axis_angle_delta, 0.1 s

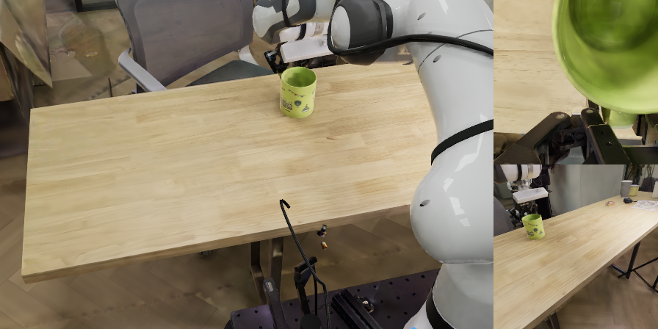R 804 7 46, 14 0 -99, -5 100 -1, 26. Camera -330 395 920, 69 -17 -71, -24 -97 0

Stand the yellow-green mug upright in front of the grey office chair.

position: -0.3 0.2 1.3; rotation: 0.80 0.61 -0.02 0.7; gripper: 4.0
